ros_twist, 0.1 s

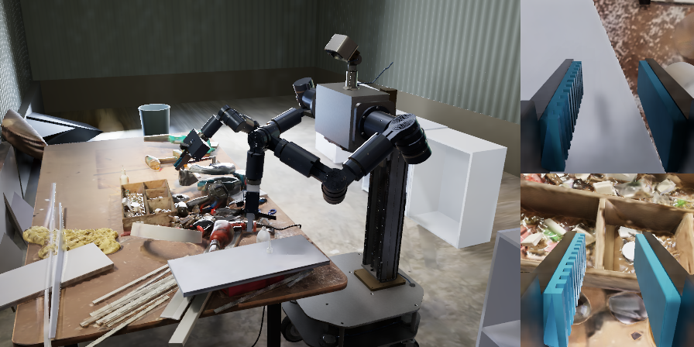R 669 -239 217, 68 -9 -73, 2 -99 14, 23. L 527 288 159, 8 -5 -100, -34 -94 2, 26. Camera 994 1677 881, -32 -88 -34, -94 34 0

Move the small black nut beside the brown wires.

right_twist: {linear: {x: 0.000, y: 0.000, z: 0.000}, angular: {x: 0.00, y: 0.00, z: 0.00}}
right_gripper: {position: 0.024}
left_twist: {linear: {x: 0.063, y: -0.110, z: -0.132}, angular: {x: 0.13, y: 0.01, z: -0.69}}
left_gripper: {position: 0.025}
